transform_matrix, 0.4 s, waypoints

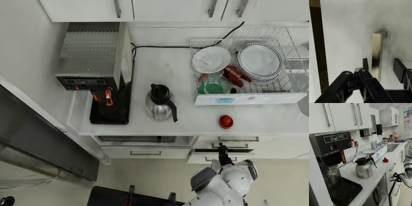R 557 -387 -269, 86 16 -49, 48 7 87, 46. Camera 168 -31 1023, 45 8 -89, 15 -99 -1
matrix: -0.173 0.482 0.859 0.557 0.985 0.066 0.162 -0.387 0.021 0.874 -0.486 -0.269; gripper: 0.046

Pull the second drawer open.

matrix: -0.148 0.523 0.840 0.555 0.989 0.074 0.128 -0.395 0.004 0.849 -0.528 -0.275
